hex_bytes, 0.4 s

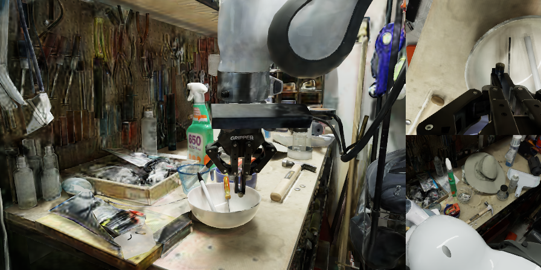R 67 196 507, 0 99 13, -100 0 -1, 9. Camera 266, 0 19 98, 100 2 0

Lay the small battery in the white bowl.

8187F98A7800800800FFF
